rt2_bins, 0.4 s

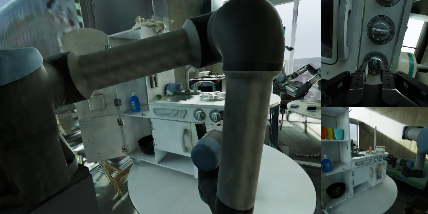R 592 -200 397, 100 1 0, 0 16 99, 24. Camera -86 -367 639, 78 58 -23, 57 -81 -10

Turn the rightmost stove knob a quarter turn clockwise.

0 130 128 128 189 129 128 221
